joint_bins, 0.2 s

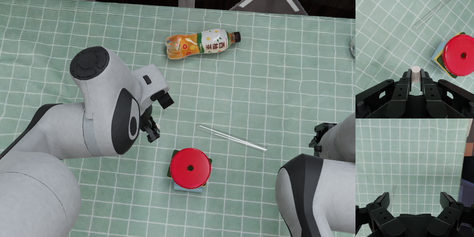R joints -6 -27 8 -151 5 124 41, 381 -236 253, 0 0 -100, -100 -4 0, 85. L joints 11 0 -23 -141 -23 139 14, 457 112 152, -5 -26 -96, -80 -57 19, 13. Camera 217 26 1088, 27 3 -96, 11 -99 0

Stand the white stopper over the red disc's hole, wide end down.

128 128 128 128 128 128 128 255 122 117 130 116 79 133 176 1
